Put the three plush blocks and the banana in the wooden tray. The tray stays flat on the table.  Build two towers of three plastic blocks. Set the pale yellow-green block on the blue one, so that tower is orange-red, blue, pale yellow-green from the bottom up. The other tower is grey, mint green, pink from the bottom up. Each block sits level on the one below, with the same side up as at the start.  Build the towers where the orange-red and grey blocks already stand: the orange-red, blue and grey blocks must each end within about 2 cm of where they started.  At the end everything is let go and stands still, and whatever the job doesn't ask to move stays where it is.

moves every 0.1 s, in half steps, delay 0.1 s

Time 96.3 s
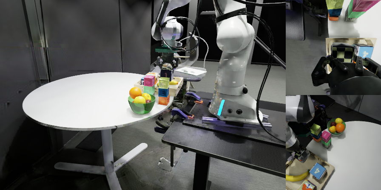C522 R541603581500600497406501534076e564458495

R495522533507498497490
R494502527507500500490
R496498524507500500490
R500502522506500499490
R500504517
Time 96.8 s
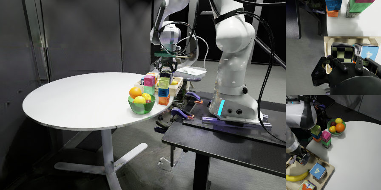C522 R540604583500600498406500533076e561461498

R502506511
R502506508
R501508506
R501508503
R501506503
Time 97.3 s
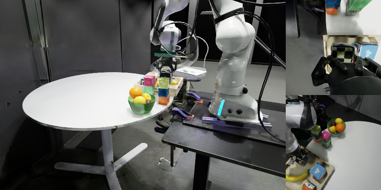C522 R540605584500600499406500533076e561462498

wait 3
R501496498
R501496498
R502496497
R502496497
R502496497
R502496497
R504520498
R508542498
R508558498
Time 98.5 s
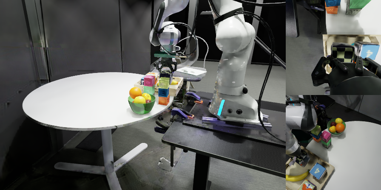C522 R541607585501600499406501533076e559464500

R506570499
R501568498
R497558501
R493542503
R493530507
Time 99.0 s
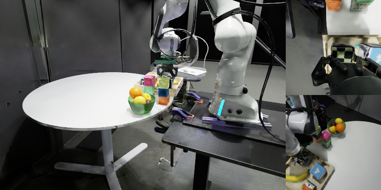C522 R542616583502600499406503533076e557467503

R493518507
R493512507
R492508504
R492508504
R493508503
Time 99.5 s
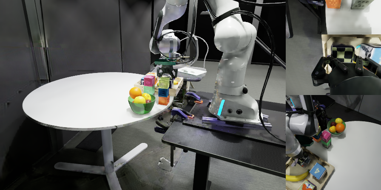C522 R542617584502600499406502533076e557468504

R493510503
R495508504
R498508503
R498506503
hold
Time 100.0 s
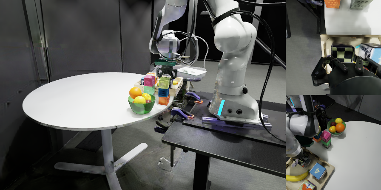C522 R541618584501600499406501533076e556469505

hold
hold
hold
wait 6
R501498498502500501514
R501496498501500503512
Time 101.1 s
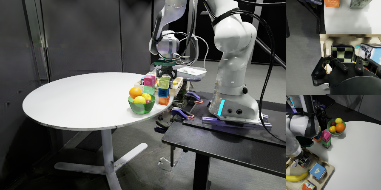C522 R541618585501600500406501533076e556470505

R501496496499500502512
R501498496499500502508
R501474496
R499452494
R499422494
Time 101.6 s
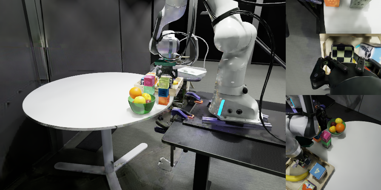C522 R541618586500600500406500533087e557468504

R502398489
R506390485
R509394477
R509426472496500495500
R512456472497502493500
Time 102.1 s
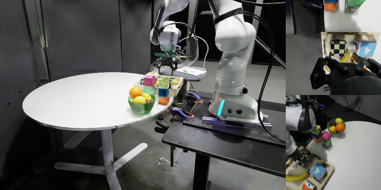C522 R539600587496600501405496532087e561462499

R512482475497502493500
R515496478497502491500
R514498483497502491500
R512496486498502492500
R508494488499502494500
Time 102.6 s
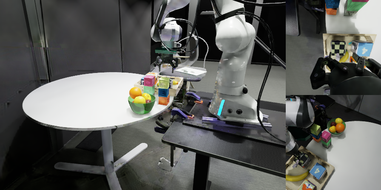C522 R541600586498600500405498533087e563459497

R506494492
R504494493
R502494497
R501494498
R500496500
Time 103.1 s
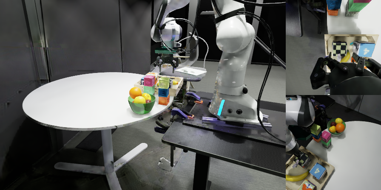C522 R541599584500600500406500533087e563459496

hold
hold
hold
hold
hold
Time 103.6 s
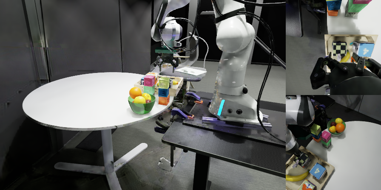C522 R541599584500600500406500533087e564459496

hold
hold
hold
hold
hold
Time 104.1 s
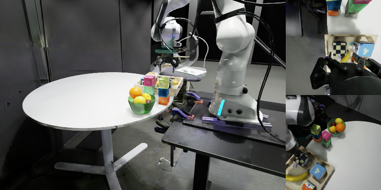C522 R541599584500600500406500533087e564459496

hold
hold
hold
hold
hold
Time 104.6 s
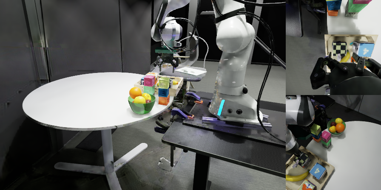C522 R541599584500600500406500533087e564459496

done
